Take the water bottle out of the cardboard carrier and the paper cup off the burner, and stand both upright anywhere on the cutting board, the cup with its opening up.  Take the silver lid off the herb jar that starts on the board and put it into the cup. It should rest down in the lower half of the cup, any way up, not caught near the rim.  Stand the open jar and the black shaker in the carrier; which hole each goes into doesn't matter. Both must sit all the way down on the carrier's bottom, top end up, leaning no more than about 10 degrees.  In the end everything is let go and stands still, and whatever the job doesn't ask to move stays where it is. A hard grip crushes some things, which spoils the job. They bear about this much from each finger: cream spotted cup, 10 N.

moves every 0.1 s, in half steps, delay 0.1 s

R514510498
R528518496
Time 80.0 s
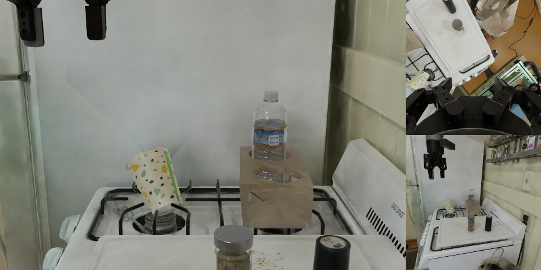C516 R466515384501600499450500413085

R566544490500504500500
R600570486
R633594482501508502500
R655612480501508502500
R669622479501510502500
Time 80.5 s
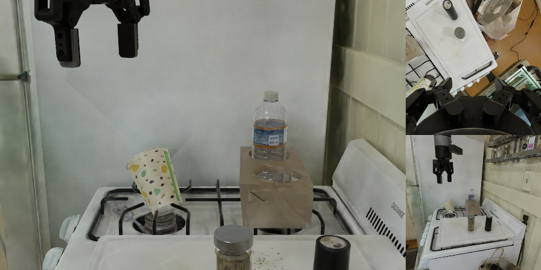C516 R479522382501600499448500415085

R675628478501510502500
R680630478501510502500
R681630478501510502500
R681630478502510501500
R683630477502510501500
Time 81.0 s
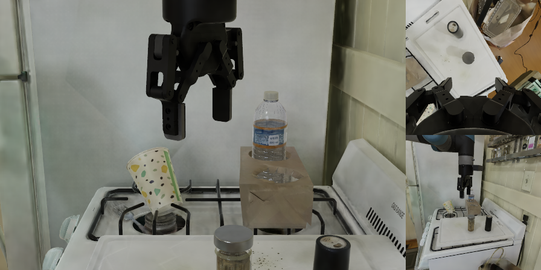C516 R506541379500600499443500418085

R677626477502510499500
R673624478500508500500
R643602483500508500500
R614584488
R575556492
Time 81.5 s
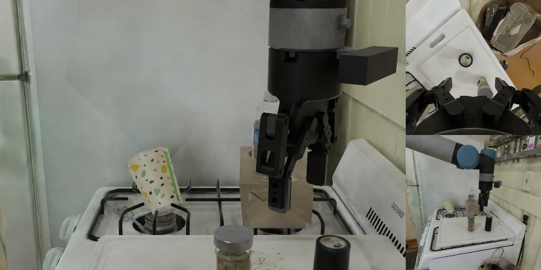C516 R531558375501600500440500420085

R544536495
R522520497
R511512501
R504508501
R502506501
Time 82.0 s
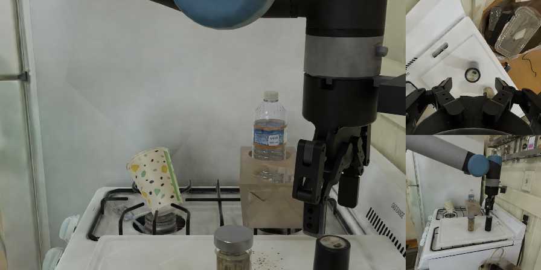C516 R536562375501600500439500421085

hold
hold
hold
hold
hold
R500508500500500500471
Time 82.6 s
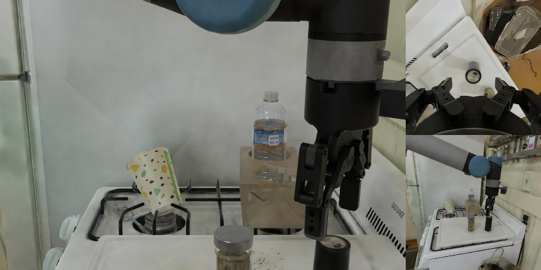C516 R537563375500600500439500421085

R500520500500500500471
R500534500500500500471
R500546500
R500550500501500502482
R498550501
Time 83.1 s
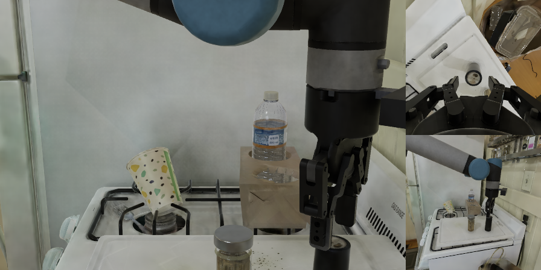C516 R537566375501600500439500421056

R498538501
R498528501
R498518501
R498512501
R498508501
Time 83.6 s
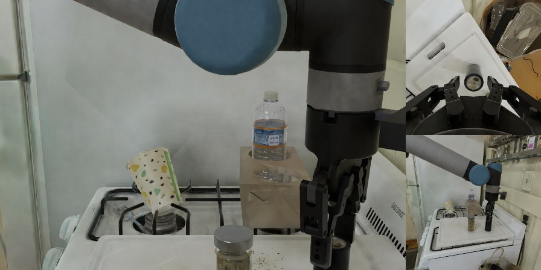C516 R537570375500600500439500421056

R496506501
R496504501
R498504501
hold
hold
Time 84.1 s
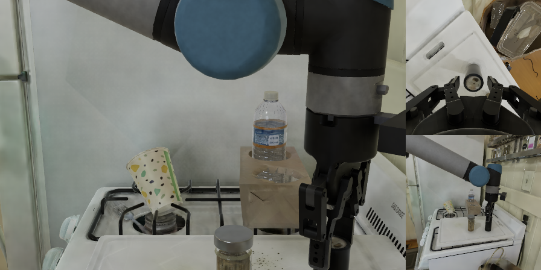C516 R537571375500600500439500421056

hold
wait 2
R500498500500500500460
R500498500500500500460
R500498500500500500460
hold
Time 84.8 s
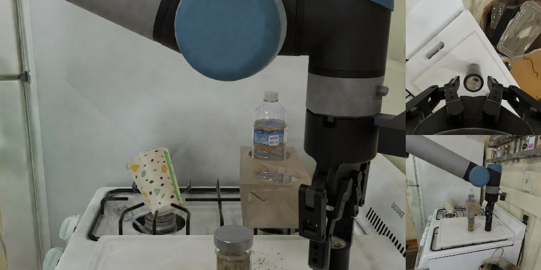C516 R537571375500600500439500421045

R500498500500500500460
R500498500500500500464
R500498500499500498464
R500498500499500498464
R501482502
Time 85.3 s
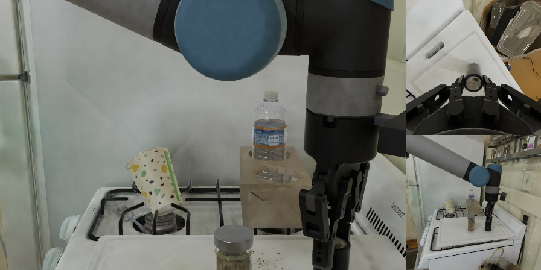C516 R537571375500600500439500421036

R501464502
R499430532
R498398561
R497386606
R493382642
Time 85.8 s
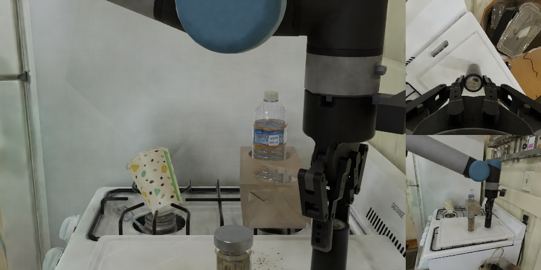C516 R537563379500600500439500421036

R493408676500506500490
R490432698500508500490
R490458712500512500490
R490478721500514500490
R489490723500514500490
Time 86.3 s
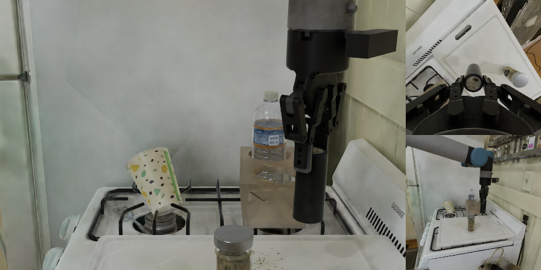C516 R535552411500600500435500424036

R490498725500514500490
R488502721500514500490
R489502715500514500490
R490502679500510500490
R492502645500508500490
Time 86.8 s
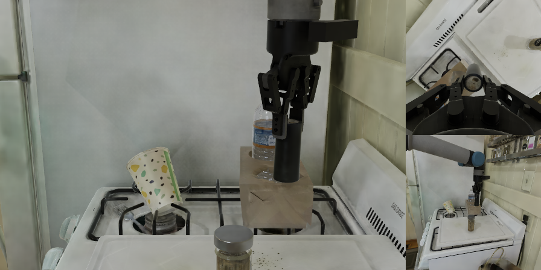C516 R534551442500600500430500428036

R496502595
R499502557
R499502532
R500502515
R502502506
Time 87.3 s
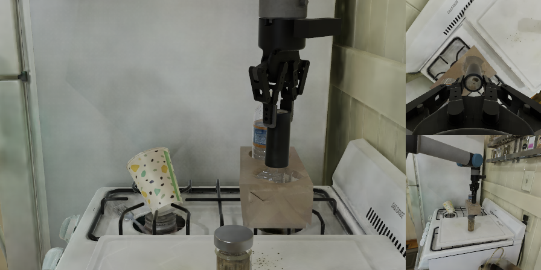C516 R533552452500600500429500429036

hold
hold
R501500496
R501498496
R501498496
R499498496
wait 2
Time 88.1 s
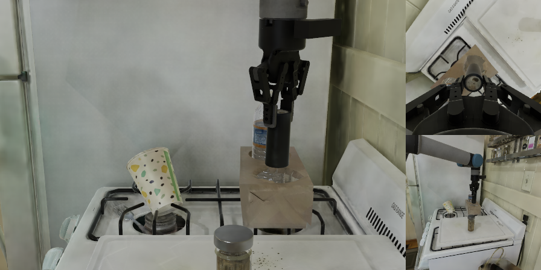C516 R534552452500600500429500429036

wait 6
R502520499
R504538501
R504568501
R504596501
R502608499
R502614499
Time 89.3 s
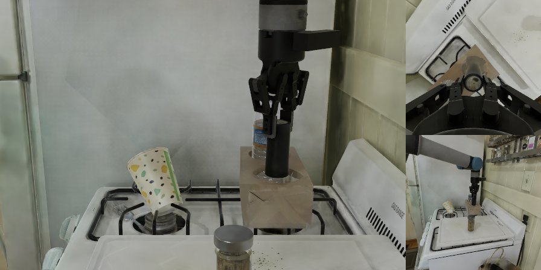C516 R534559452500600500429500429036

R502600499
R502586499
R502560499
R502540499
R502526499500500500516
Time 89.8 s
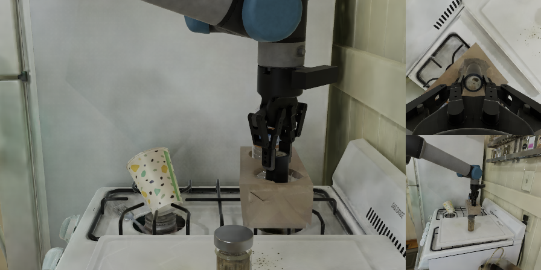C516 R534572452500600500429500429036

R502516499500500500516
R502512499500500500516
R502508499500500500516
R500506500500500500515
hold
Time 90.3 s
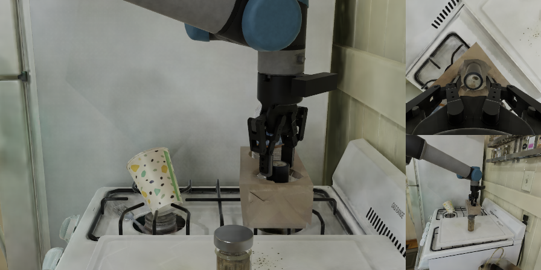C516 R534573452500600500429500429052

hold
hold
R500482500
R500468500
R501430502
R501396504
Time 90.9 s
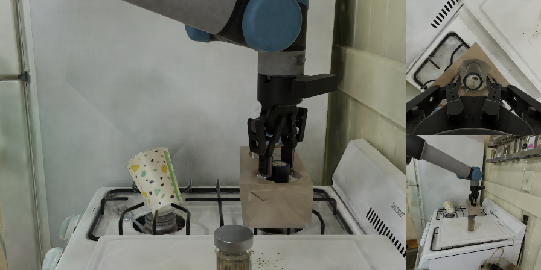C516 R533572452500600500429500429052

R501356510
R501326516
R502322539500490500500
R499326559500480500500
R498362582499448498500
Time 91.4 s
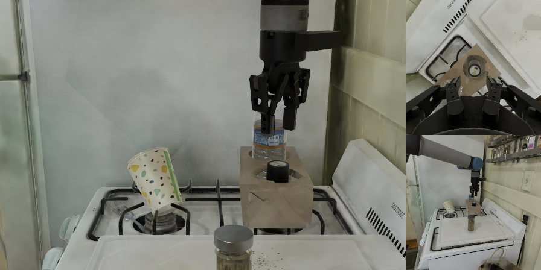C516 R534551454499600500430499428052

R497398599501420498500
R498438616501396498500
R498468628500382500500
R498484616500394500500
R499492599500412500500
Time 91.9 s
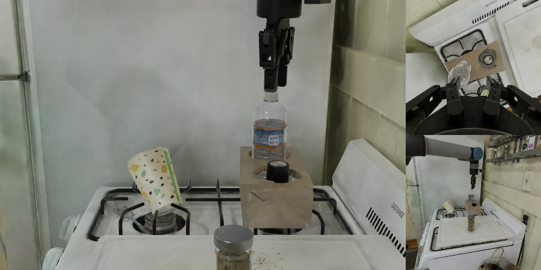C516 R534540472500600500475500403052

R498496568500440500500
R498496542500464500500
R499496523500480500500
R498496513500490500500
R498494507
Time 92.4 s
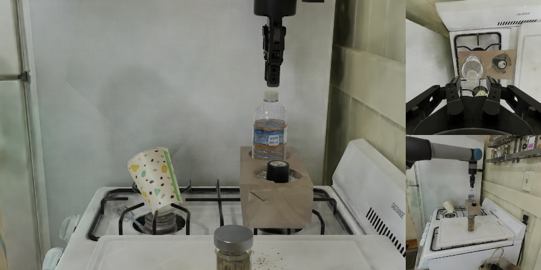C516 R534540478499600500494500400052

R499494504
R499494504
R499496502
hold
hold
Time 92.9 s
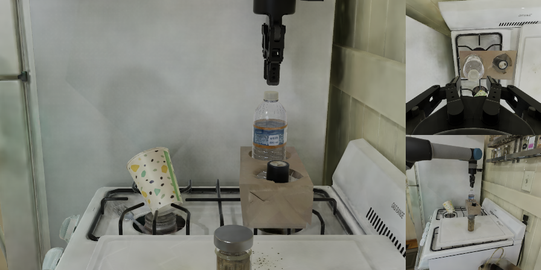C516 R534539479500600500496500400052

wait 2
R499512498
R499522498
R499536498
R499544498
R499546498
R499544498
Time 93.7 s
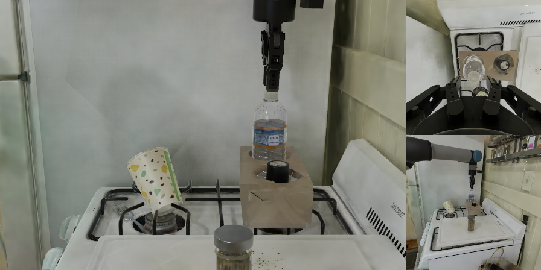C516 R534544479499600500496500400052

R497532497
R497520497
R499510498499500498460
R499504498499500498460
R499502498499500498460
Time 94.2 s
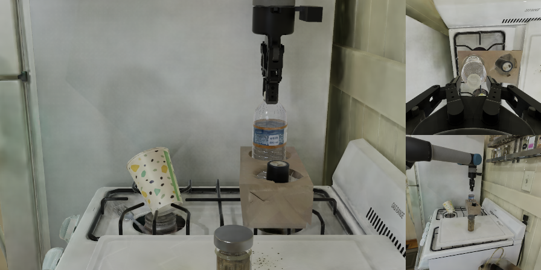C516 R534548479500600500496500400052

hold
R499498498502500499460
R500498500500500500473
R500502500501500502475
R500502500501500502475
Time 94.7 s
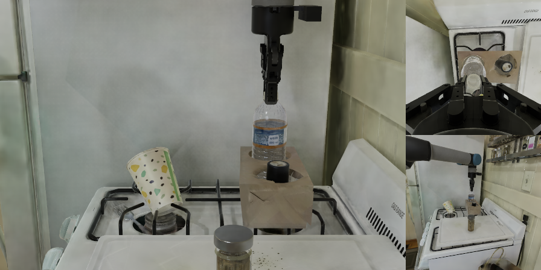C516 R534548479500600500496500400026

R500484500501500502475
R500466500
R500428500
R502394499
R502368499
R504352499
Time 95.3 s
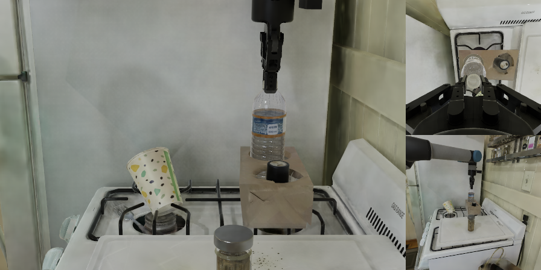C516 R533539479499600500496500400026

R508354477500492500490
R513362454500484500490
R524400403500464500490
R536434357500446500490
R545464321502432499490
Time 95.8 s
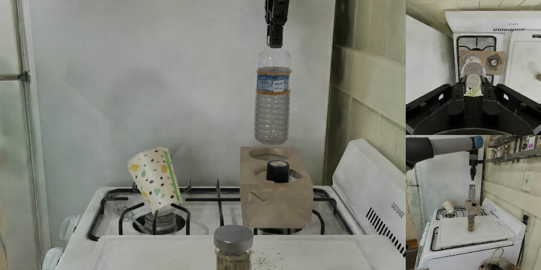C516 R535520471499600500505500400026

R548480297502422499490
R551490285502418499490
R551496279502416499490
R551510284501416498490
R548524289501416498490
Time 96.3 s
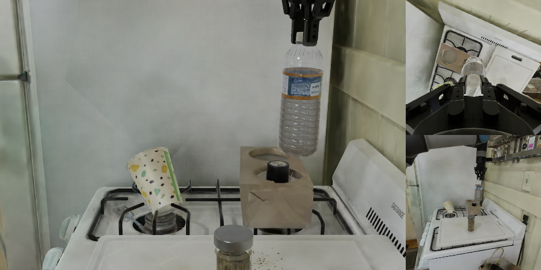C516 R544519437499600500549501413025

R541554314501438498490
R534582339499458498490
R527604370499476498490
R522616393499488498490
R516604424
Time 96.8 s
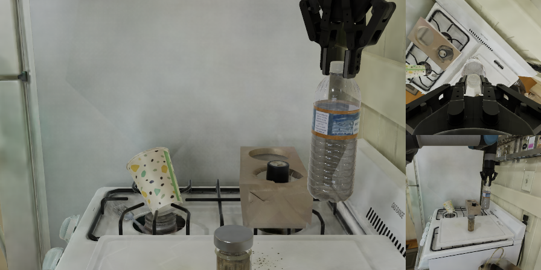C516 R549532414499600500567501426025

R511590448
R506570471
R504558484
R501538491
R501522496
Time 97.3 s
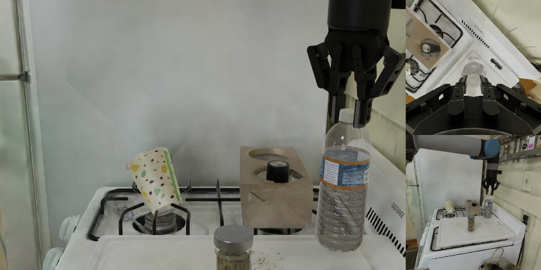C516 R550542410499600500567501426025

R501510496500500500531
R501504498500500500531
R501500498500500500531
R501498498500500500531
R502498499500500500526
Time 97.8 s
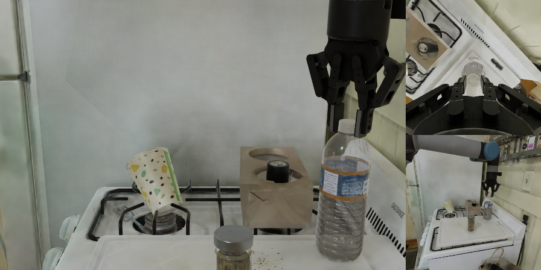C516 R550544409499600500567501426050

R500498500500500500512
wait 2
R500482500
R500466500
R477452522504490499529
R455444543508478498529
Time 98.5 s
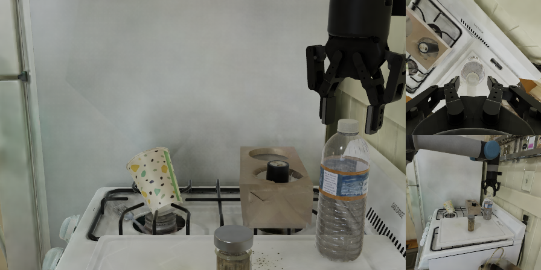C516 R549541410499600501568501427056

R419464577514458498529
R388490606520442496529
R369524624524426497518
R357550634528416496500
R352570638530408495500
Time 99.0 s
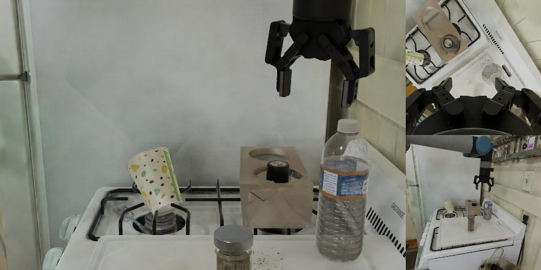C516 R534540425499599511587506451085

R351580640532404494500
R349586641532402494500
R348588639532402494500
R348592639532402494500
R347594637532402496500
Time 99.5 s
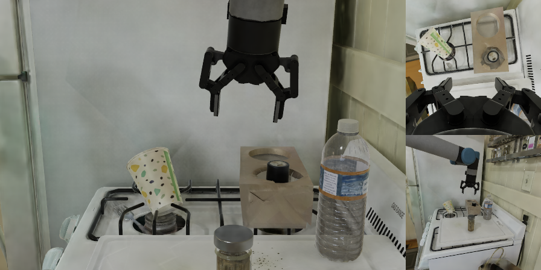C516 R514551443494597523600508496085

R351600634530410495500
R352606631526420496500
R360610624522432497500
R368614616520442498500
R393598594515456500500
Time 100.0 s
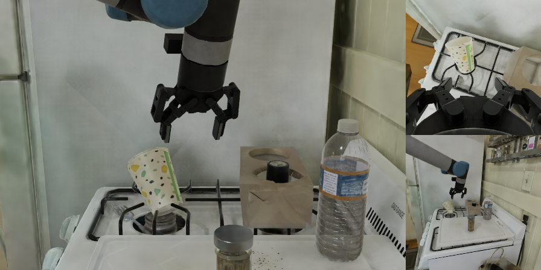C516 R491568465483593532591502541085

R414582575510466499500
R442556549506478500500
R463536530504488501500
R477522515502494501500
R486514509
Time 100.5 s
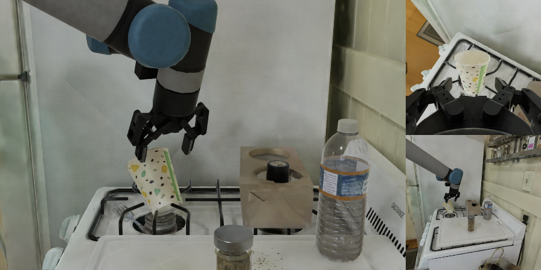C516 R483575472480592534586500551085

R491510505
R492508502
R494508502
R496506501
hold
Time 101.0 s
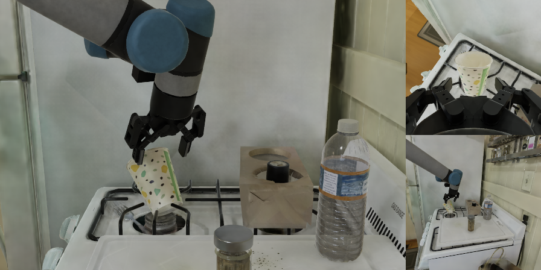C516 R482576472479592534586501551085

hold
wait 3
R501510502
R499522504502498501500
R497538509
R492550515
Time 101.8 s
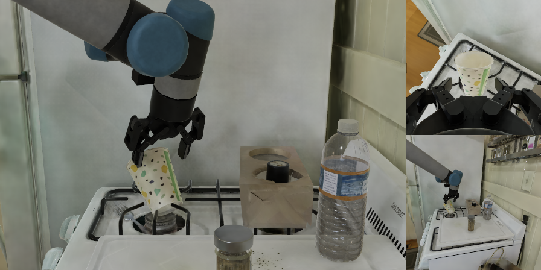C516 R482578473479592534586501551085

R489558520
R486564523
R486560523
R486556521
R490540516
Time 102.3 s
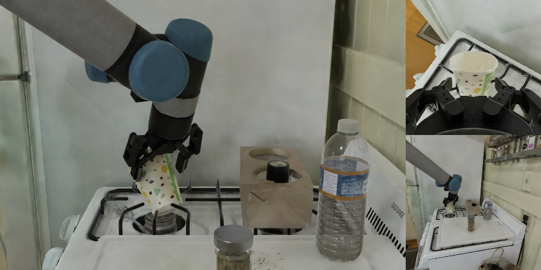C516 R480587476478591535585501552085

R493526511
R495514506
R499508502
R498504501
hold
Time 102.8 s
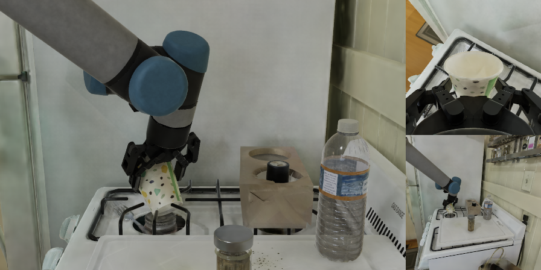C516 R480590477478591535585501552085

hold
hold
hold
R500500500500500500490
R502500499500500500490
R502500499500500500490
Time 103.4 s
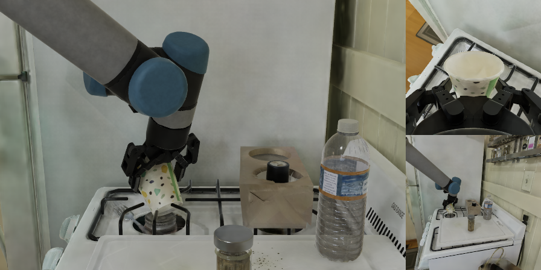C516 R479590477478591535585501552085

hold
hold
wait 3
R497492505
R493484512
R491474517
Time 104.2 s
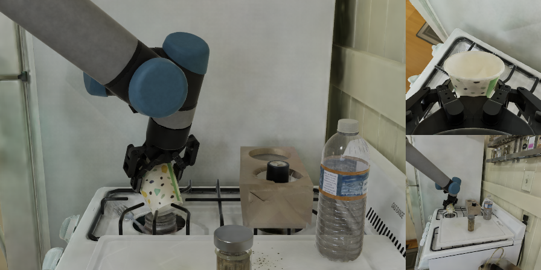C516 R479590477478591535585501552075

R488466522502500501500
R496448507520500511500
R506432492537500520500
R517418474553502530500
R526408461566502536500
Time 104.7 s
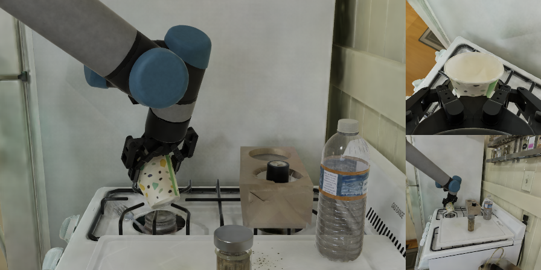C516 R479584478472586542585502552075

R528406449571502541500
R530406441576502542500
R522420416567510536500
R515432393559520528500
R506452369549526523500
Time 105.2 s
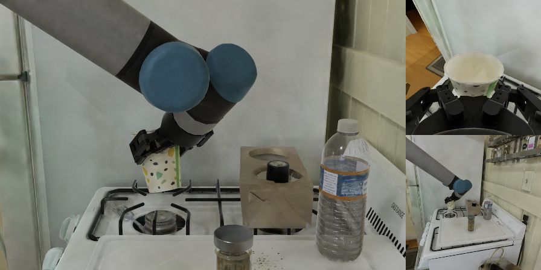C516 R482572468458558569586501551075

R497466354544532520500
R488480338531534513500
R483490328521538508500
R480498318512538505500
R476504313505540503500
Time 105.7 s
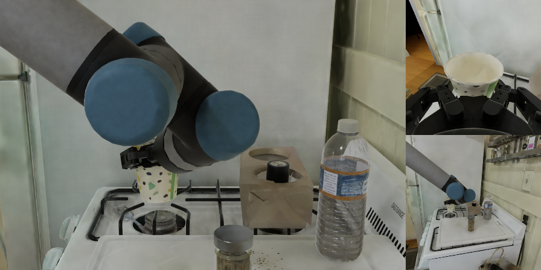C516 R481568445467541585593501536075

R474506313502540501500
R475508315500538500500
R478506348500532500500
R481506378500526500500
R486504421500516500500
